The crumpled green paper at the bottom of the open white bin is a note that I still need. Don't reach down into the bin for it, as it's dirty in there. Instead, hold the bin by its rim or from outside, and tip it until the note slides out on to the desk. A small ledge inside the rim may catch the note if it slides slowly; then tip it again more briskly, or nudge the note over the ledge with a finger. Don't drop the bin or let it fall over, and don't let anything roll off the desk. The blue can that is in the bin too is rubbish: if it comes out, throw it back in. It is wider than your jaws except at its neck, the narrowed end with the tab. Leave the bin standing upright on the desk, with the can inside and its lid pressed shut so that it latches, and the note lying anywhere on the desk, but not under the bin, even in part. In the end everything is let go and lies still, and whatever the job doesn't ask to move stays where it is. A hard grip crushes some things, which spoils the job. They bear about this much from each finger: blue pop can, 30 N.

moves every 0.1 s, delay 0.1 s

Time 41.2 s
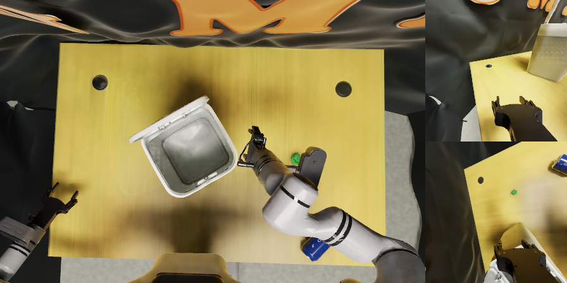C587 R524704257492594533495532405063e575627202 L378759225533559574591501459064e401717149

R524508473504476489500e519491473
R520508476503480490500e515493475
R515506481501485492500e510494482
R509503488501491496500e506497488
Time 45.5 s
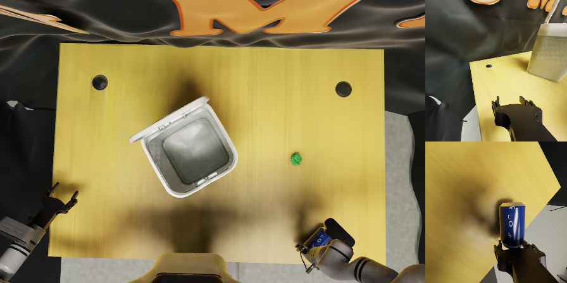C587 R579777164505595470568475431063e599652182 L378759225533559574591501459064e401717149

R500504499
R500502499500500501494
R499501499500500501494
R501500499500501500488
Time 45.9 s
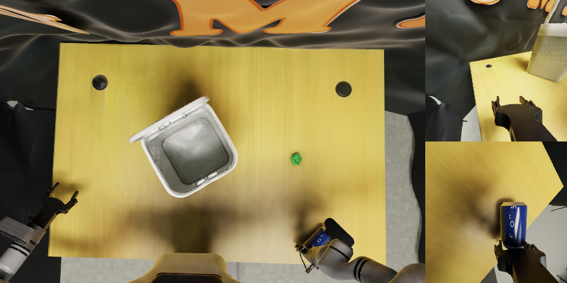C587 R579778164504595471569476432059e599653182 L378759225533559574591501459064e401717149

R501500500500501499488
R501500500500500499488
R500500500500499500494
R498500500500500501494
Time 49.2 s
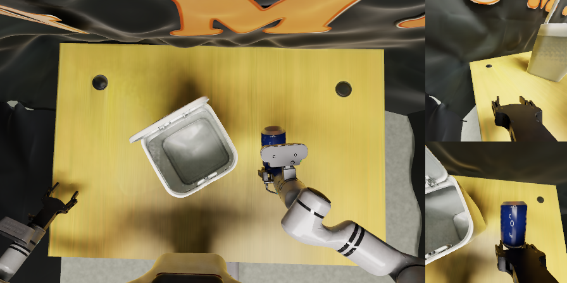C587 R535714243498598522598497521057e582629198 L378759225533559574591501459064e401717149

R460456494505479501500e488488502
R477474495503488501500e493493501
R492490497501495500500e497497500
R499498500
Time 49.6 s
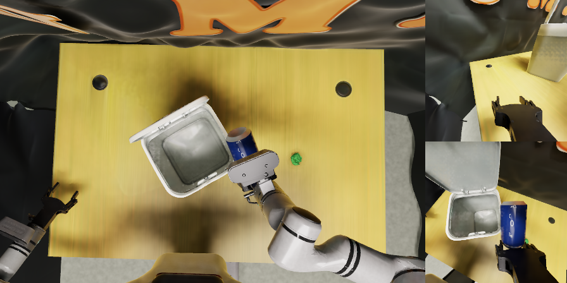C587 R524702241492596525591497541057e578625199 L378759225533559574591501459064e401717149

hold
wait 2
R498499502e498500502
R494498506499496499500e493501508
R487497510499490497500e485502515
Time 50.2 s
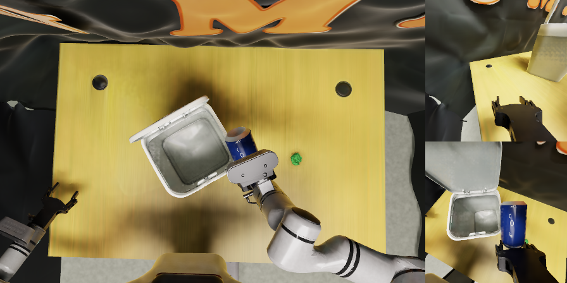C587 R523701242492596525590496543057e575625201 L378759225533559574591501459064e401717149

R481497513498486495500e476502521
R475498515498483493500e468501525
R472499515498481491500e460501525
R471500513497478490500e454501523
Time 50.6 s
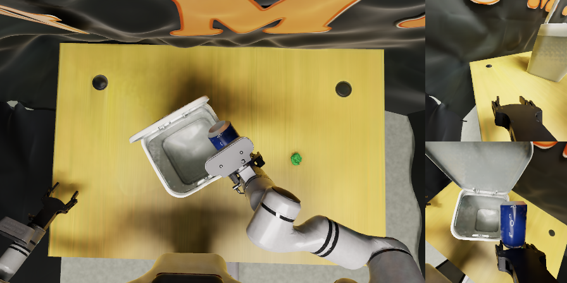C587 R514700249496598521576489563057e564626208 L378759225533559574591501459064e401717149

R471500510497478488500e449501520
R472501507497479486500e444501515
R474502504497479485500e443501510
R478501502497480485500e446502504
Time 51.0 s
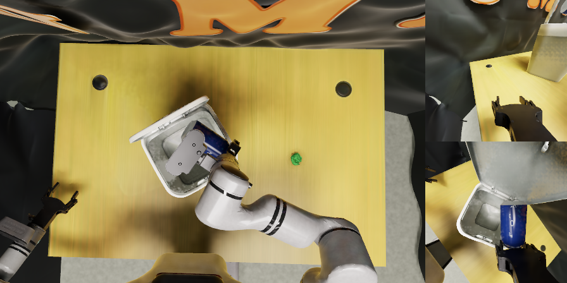C587 R504700253509598518550480584057e544626214 L378759225533559574591501459064e401717149

R481500499497483486500e451503500
R485500498498487488500e459503497
R490500498499490491500e469502496
R494500499500494494500e482502497
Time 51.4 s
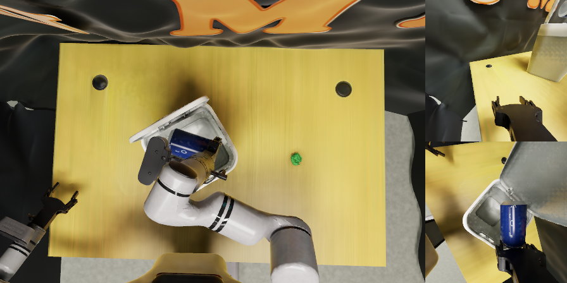C587 R498699252521596518527476593057e528627214 L378759225533559574591501459064e401717149

R498501499500498497500e492501499
hold
hold
hold
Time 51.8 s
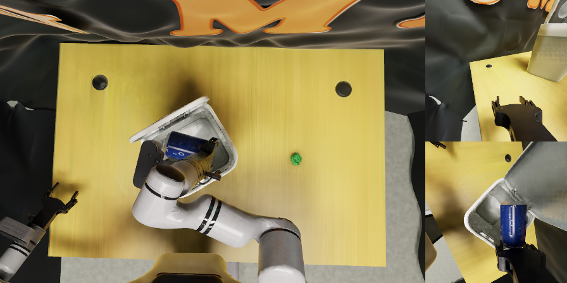C587 R498699252524595519525475594057e525627214 L378759225533559574591501459064e401717149

hold
R499500500500500500514 L500500500500500500460
R499500500500500500507 L500500500500500500460
R500500500500500500506 L500500500500500500460
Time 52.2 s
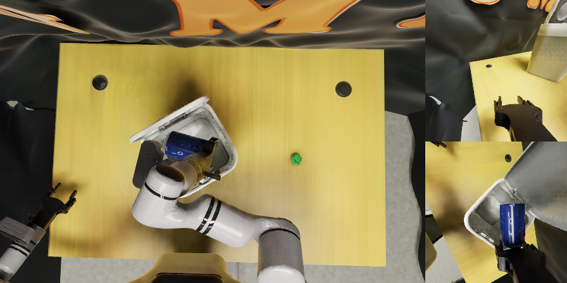C587 R498699252524595519525475594062e525627214 L378759225533559574591501459033e401717149

L500500500500500500466
L500500500500500500478
L500500500500500500493
hold
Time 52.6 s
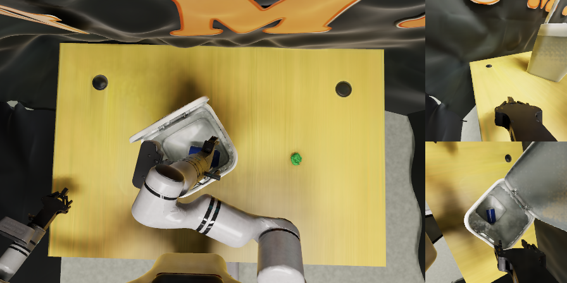C587 R498699252524595519525476594063e525627214 L378759225533559574591501459000e401717149

hold
hold
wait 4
R506499503499500501500e506499501
R521496508498500503500e522498504
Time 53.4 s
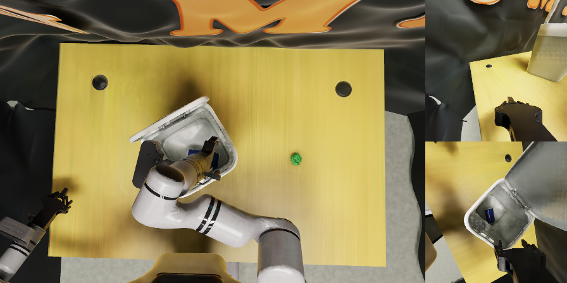C587 R498699252523596518525476594063e528627214 L378759225533559574591501459000e401717149

R542492515496500505500e542497505
R561490519496501506500e556497502
R575491516496503506500e565498496
R581492510497502506500e566499489
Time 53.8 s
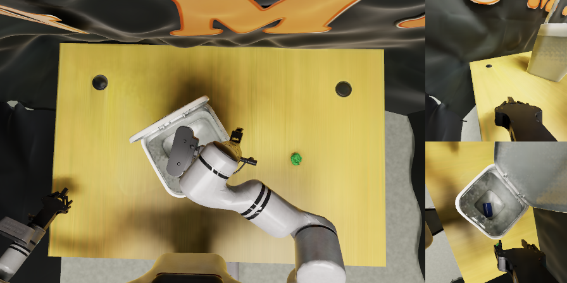C587 R520696258516598512524484596063e545626214 L378759225533559574591501459000e401717149

R578493503498503505500e560499483
R565495498499503503500e546499482
R541497496e528499487
R516498498e511500494
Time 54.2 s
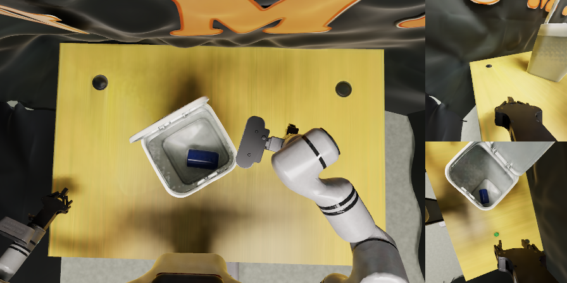C587 R547695258513599509527488595063e563626209 L378759225533559574591501459000e401717149

R502499500
hold
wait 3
L502499503e499500502
L507495512501503498500e495500507
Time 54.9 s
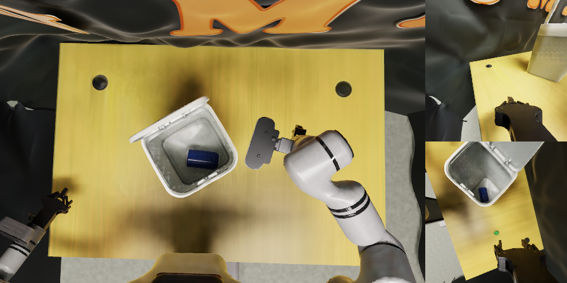C587 R547695258512599509527488595063e565626208 L378759225532559574591501459000e400717150

L515489525502507497500e489498515
L522482537503511496500e484497523
L530476545503514495500e481495530
L537469550503516495500e479492537
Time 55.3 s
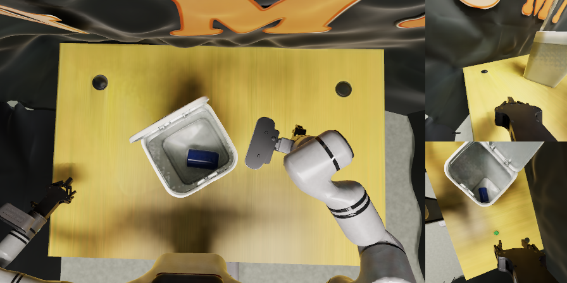C587 R547694258512599510527487595063e565626208 L387753238546555570585496448000e395715158

L543463552503518495500e479488544
L548458552502519496500e479483550
L551453549500520498500e481478555
L553448545500520500500e485471558
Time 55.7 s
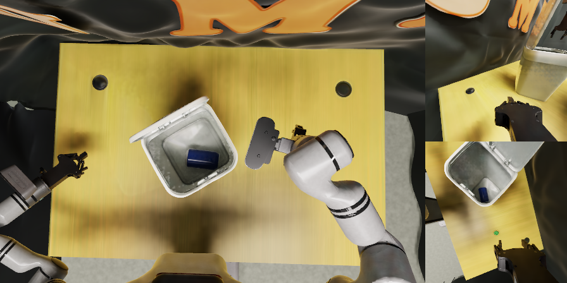C587 R547694258512599510527487595063e565626208 L406737259566550556569491428000e388709176

L554445539500520501500e489465558
L553443533499518503500e494459557
L550441528499516505500e499454554
L547439523499514507500e503449550
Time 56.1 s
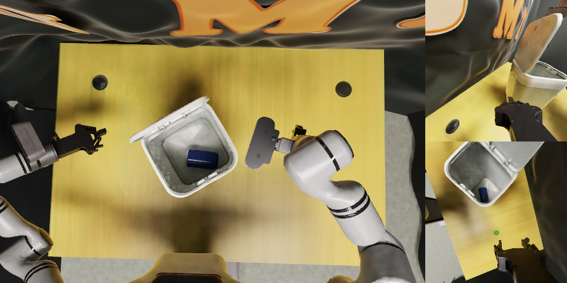C587 R547694258512599510527487595063e565626208 L427716272576554537549490413000e385694198

L542439517499511508500e507446543
L538439513501508508500e510446536
L534441509502506508500e512447528
L529443506502504508500e514448522
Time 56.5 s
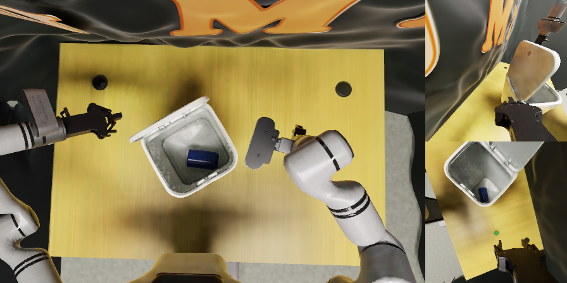C587 R547694258512599510527487595063e565626208 L443692278574562527539493408000e388673213

L524446503502502507500e514451516
L520451500502500505500e512457509
L516457499502499504500e510463505
L512465498502499503500e509470502
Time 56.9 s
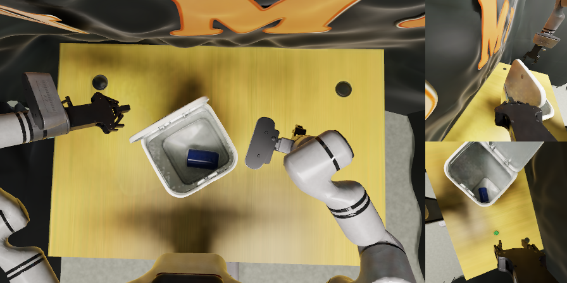C587 R547694258512599510527487595063e565626208 L452673278569567528539497408000e393656219

L509474498502499502500e507478501
L505485498e504487500
L502494499e502494500
hold
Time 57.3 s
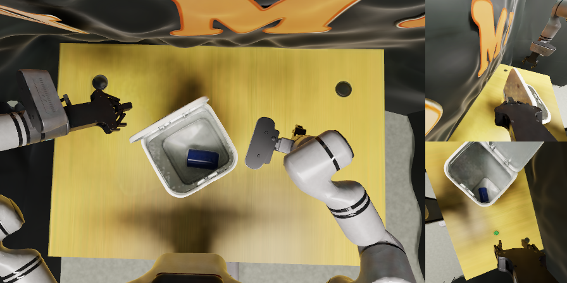C587 R547694258512599510527487595063e565626208 L454666278567568529540500408000e395650219

hold
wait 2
L504500496
L509500492500501501500
L512501490
